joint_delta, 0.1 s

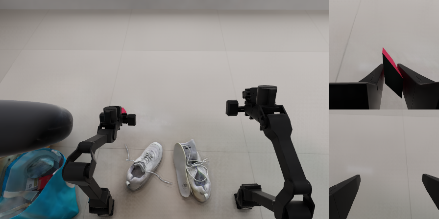R joints -1 71 74 -43 -1 -1, 358 -313 285, 77 0 -64, 0 -100 0, 86. L joints -6 101 47 18 0 1, 457 265 76, 81 -8 -58, -10 -99 -1, 15. Camera -87 34 954, 54 -1 -84, -4 -100 -2

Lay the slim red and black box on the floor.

L498519488537497499494
